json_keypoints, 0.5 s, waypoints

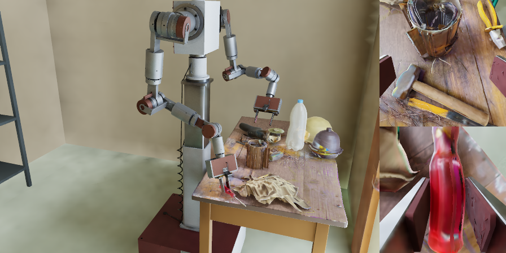R 276 -375 36, 27 -21 -94, -63 -78 0, 26. L 367 146 220, -9 -63 -77, -99 13 1, 84. Base. Camera 596 -1788 884, -32 88 -34, 94 34 0
{"right": {"points": [243.7, -348.8, 148.3, 290.1, -356.8, 35.6, 261.6, -392.4, 35.6]}, "left": {"points": [378.1, 221.5, 312.2, 315.3, 152.7, 220.4, 418.4, 138.8, 219.3]}, "base": [0.0, 0.0, 0.000]}

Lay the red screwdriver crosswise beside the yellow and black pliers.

{"right": {"points": [238.5, -345.4, 176.6, 276.8, -363.5, 63.9, 264.3, -379.1, 63.9]}, "left": {"points": [378.2, 221.4, 312.2, 315.3, 152.7, 220.4, 418.3, 138.8, 219.2]}, "base": [0.0, -0.1, 0.000]}
